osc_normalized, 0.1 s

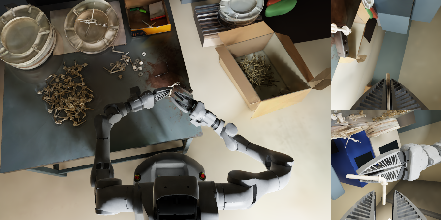R 493 -25 258, 53 82 22, -84 46 29, 32. L 548 1 222, 45 -87 -19, 27 -7 96, 6. Camera 4 30 1389, 34 0 -94, -2 -100 0

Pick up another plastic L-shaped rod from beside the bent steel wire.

[0.003, 0.007, 0.001, 0.000, 0.000, 0.000, 0.44, 0.000, -0.001, 0.002, 0.000, 0.000, 0.000, 1.00]
